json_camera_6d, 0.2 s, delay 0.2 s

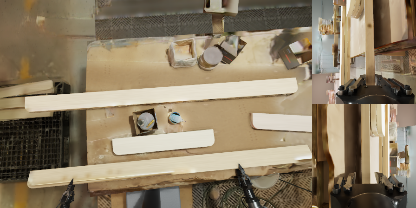R 493 374 1006, -19 -86 47, -3 -47 -88, 44. L -493 456 996, 12 -88 46, 3 47 88, 19. Camera 1088, 0 -14 -99
{"right": {"position": [0.493, 0.374, 1.006], "rotation": [-0.980, 0.188, -0.061, -0.035, -0.469, -0.883], "gripper": 0.044}, "left": {"position": [-0.493, 0.456, 0.996], "rotation": [0.993, 0.090, -0.082, 0.031, 0.467, 0.883], "gripper": 0.019}}

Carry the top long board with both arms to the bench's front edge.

{"right": {"position": [0.494, 0.389, 1.000], "rotation": [-0.980, 0.189, -0.061, -0.036, -0.472, -0.881], "gripper": 0.044}, "left": {"position": [-0.493, 0.456, 0.996], "rotation": [0.993, 0.090, -0.082, 0.031, 0.467, 0.883], "gripper": 0.000}}
